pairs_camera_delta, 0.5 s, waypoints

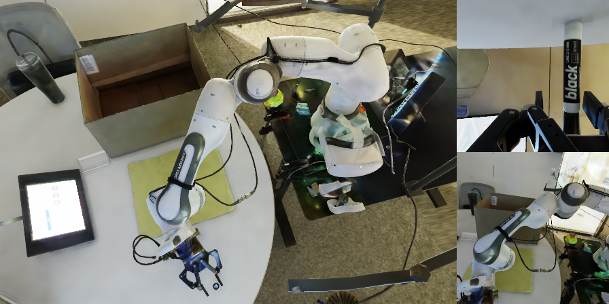R -45 413 889, 55 83 -10, 82 -51 27, 47. Camera 1062, 0 -46 -89

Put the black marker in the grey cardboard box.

position x=+5 y=-1 z=+1 rotation rx=+0.2 ry=-0.2 rz=-0.7 grip=+1
